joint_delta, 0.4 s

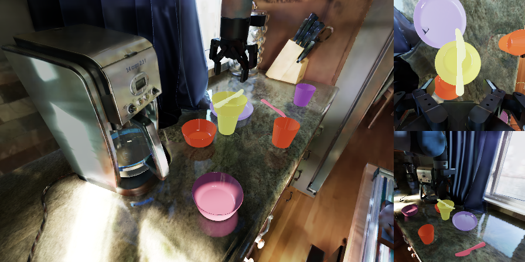R joints -191 -83 93 -99 -90 79, 553 32 216, 0 1 -100, -100 0 0, 85. Camera 251 516 429, 54 -59 -60, -74 -67 -1

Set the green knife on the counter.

R500500499502500499496
